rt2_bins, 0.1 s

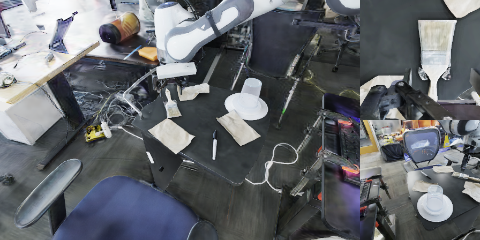R 769 -6 74, 0 0 -100, 77 63 0, 81. Camera 428 591 586, 32 -64 -69, -90 -44 -1

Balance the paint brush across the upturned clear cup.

0 128 129 122 128 128 128 23
